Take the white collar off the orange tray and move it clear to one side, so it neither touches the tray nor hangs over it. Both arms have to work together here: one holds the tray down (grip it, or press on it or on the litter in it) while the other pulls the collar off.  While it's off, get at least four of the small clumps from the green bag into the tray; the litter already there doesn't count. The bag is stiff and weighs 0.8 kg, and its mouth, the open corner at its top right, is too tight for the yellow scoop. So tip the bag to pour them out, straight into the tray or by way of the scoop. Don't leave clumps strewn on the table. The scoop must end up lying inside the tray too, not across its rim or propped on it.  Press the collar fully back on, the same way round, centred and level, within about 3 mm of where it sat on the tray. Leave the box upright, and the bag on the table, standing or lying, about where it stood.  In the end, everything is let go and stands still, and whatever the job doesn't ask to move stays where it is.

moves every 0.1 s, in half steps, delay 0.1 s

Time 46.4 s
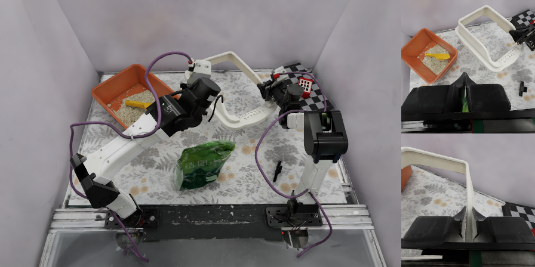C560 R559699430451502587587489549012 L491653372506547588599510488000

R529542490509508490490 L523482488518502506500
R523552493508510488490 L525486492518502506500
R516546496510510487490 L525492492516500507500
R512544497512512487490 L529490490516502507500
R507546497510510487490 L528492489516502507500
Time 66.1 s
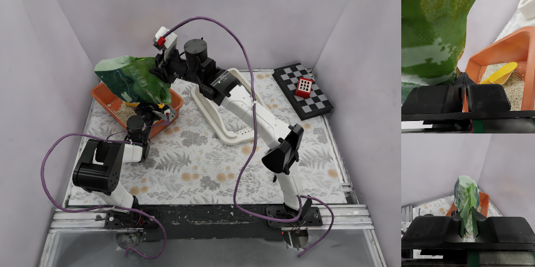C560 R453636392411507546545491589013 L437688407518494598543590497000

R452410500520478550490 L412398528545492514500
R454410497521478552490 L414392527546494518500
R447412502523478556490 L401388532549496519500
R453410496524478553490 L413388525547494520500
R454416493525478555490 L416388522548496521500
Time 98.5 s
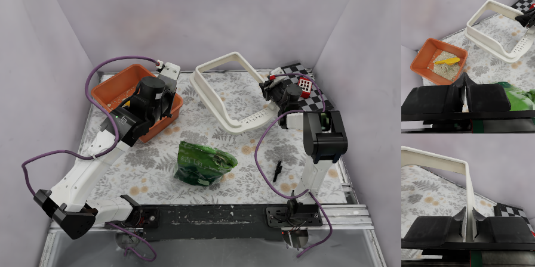C560 R561698432456503590587478544011 L468653373522546586593516467000

R499510498
R497510499
R486486503495496504490 L476500505497496499500
R473460507493492509490 L454500510495492498500
R453442513492488512490 L442500511492492497500
R434424514493486516490 L444498506490494497500
R422414510493484516490 L454494499490500497500
R414422505495484513490 L459488495492502497500
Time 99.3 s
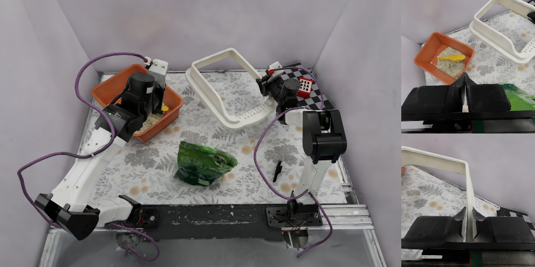C560 R554692435451503587586483549011 L457655377514550586596514476000

R413432503493486509490 L460482497494502496500
R413440503492488507490 L461482499497502497500
R440458501492494506490 L477482496
R441464503493496505490 L477482496499504498500
R440472505493500503490 L476482495497504499500
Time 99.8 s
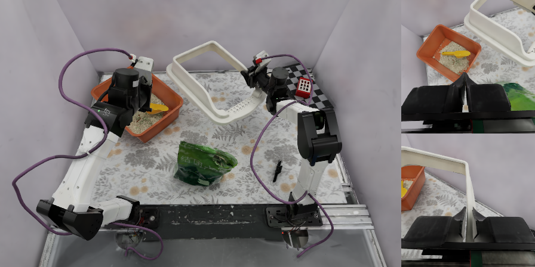C560 R536683435441502581580487558011 L449655377511553584597511480000

R427470511493500503490 L464480497497502499500
R444476512494502502490 L473480498
R437490511494502500490 L478482498499504498500
R439512514488502498490 L478484498497504499500
R430520520486504497490 L468484500497502497500
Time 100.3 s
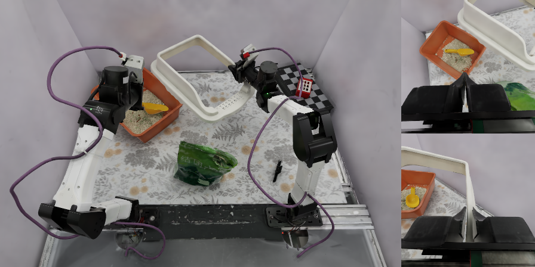C560 R523675435438499578578486561011 L442655378509555583598509483000

R449520519488506498490 L476482499
R441518514490504497490 L477484496499504498500
R438518512490504497490 L479484496499504498500
R423512519492504497490 L471482497
R447512518492506497490 L478482498
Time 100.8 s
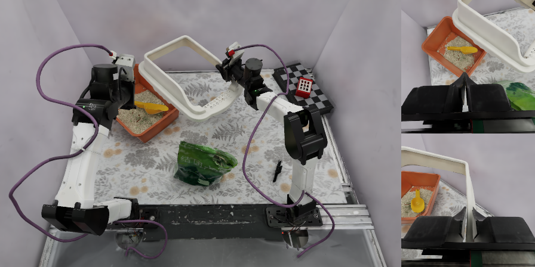C560 R509674437436501577576487563011 L434655378506558582599507488000

R440514512494504496490 L480482498499504498500
R438516512493504494490 L480482498
R433514517495504493490 L473482498499502498500
R427516517495506493490 L464486495499500498500
R419520509495504493490 L465486495499502498500
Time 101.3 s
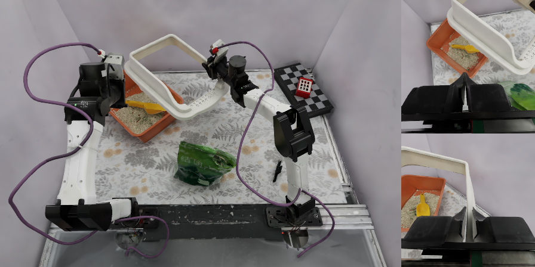C560 R494673438434501575575487565011 L427656379504559580599505492000

R429520507495504493490 L471484497
R429522507497506493490 L471484497499504498500
R430522509499506492490 L471484497498504496500
R444520512499508492490 L477484496
R441522509499508492490 L472484494501504497500
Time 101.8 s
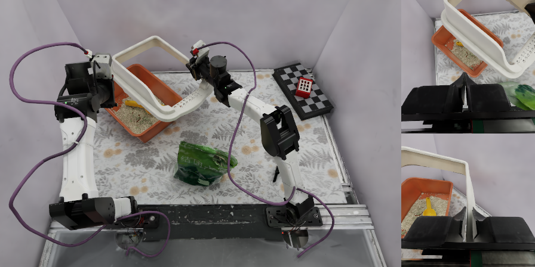C560 R478674437433501574573485567011 L418656379500561579600503497000

R434524503499506492490 L472486494501504497500
R450520505500508494490 L479484496501506497500
R442526500501506491490 L474484495501504497500
R438530497501506491490 L474484495501506497500
R454524504501506493490 L481484495501506497500
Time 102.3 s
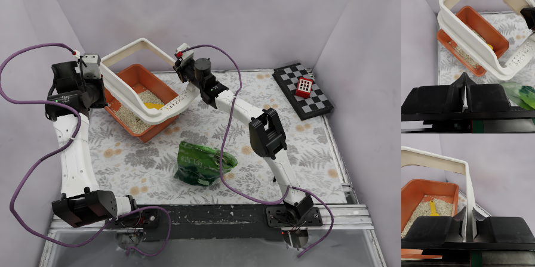C560 R465676436432501573572483567011 L411657378499563578600501500000

R454528499501506491490 L481482497502506499500
R460532497501506491490 L490484497504508498500
R461526499503508492490 L492484497504508498500
R472524501503508492490 L494482496504508498500
R476526499501508491490 L497484497502508499500
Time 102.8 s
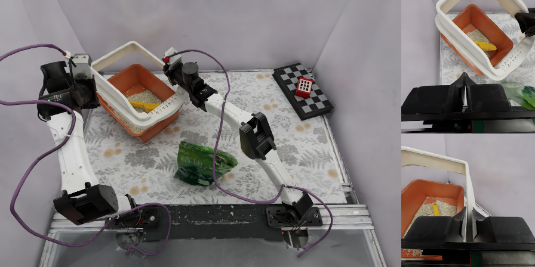C560 R455679434432501573572480567011 L406657378498563577600500503000

R480522499501506493490 L500484500502508499500
R486516502502506495490 L499482498504508498500
R488518503502506495490 L499482498504506498500
R488516503502506495490 L499482498504506500500
R486516503502506495490 L501482497504508500500
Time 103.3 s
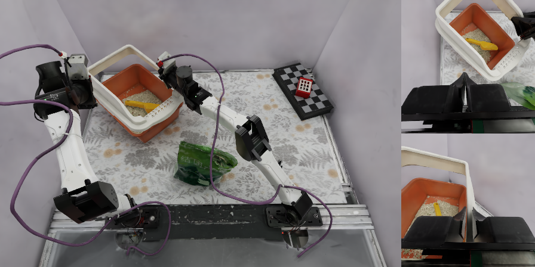C560 R451681433432501573571478567011 L404658378497564577600499504000

R485516500502506495490 L501482497504508500500
R489516500501506493490 L502482499504508500500
R494514500500506494490 L506482500504508498500
R502512504500506494490 L509482501504508498500
R505508507500506496490 L509480501504508500500
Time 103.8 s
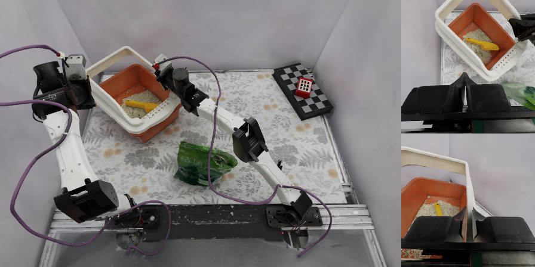C560 R448682432432501573571477566011 L403658378498564577600499504000

R506508508500506496490 L508480499504508500500
R505508507499506498490 L508484499504506500500
R505508507 L506490498
R503508503 L504498498
R501506502
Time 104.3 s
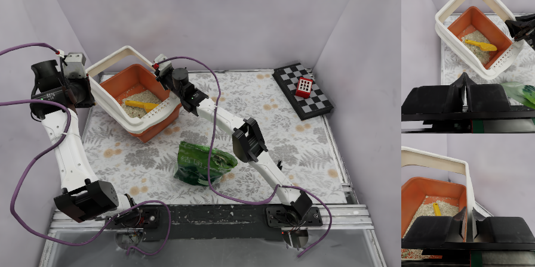C560 R449683433434502575573476565011 L404656378500563578600499501000

R500504500
hold
hold
hold
hold
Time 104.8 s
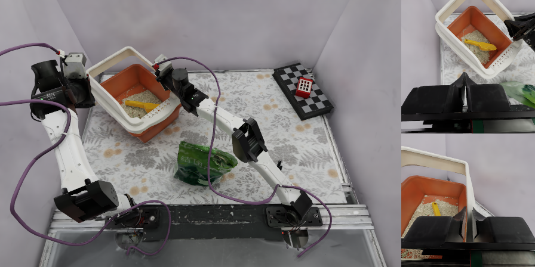C560 R449684433434502575573476564011 L404656378500563578600499500000

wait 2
R496522500502500499490 L494506528509502501500
R492546501 L490514556515504500500
R492562501 L487524583523508499500
R492578501 L486538599527508498500
R496576502 L487536594524508496500
R499562503 L488534598527508498500
R501546502 L489528600532508498500
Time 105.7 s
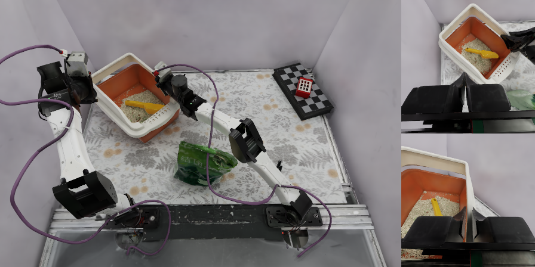C560 R448695433434504575572476565011 L401661391503553585600500496000

R502528504 L493526583527508498500
R501534502 L492540581526508496500
R500544500 L494546580527508498500
R502544499 L499540565524508496500
R502542499 L498554557523508497500
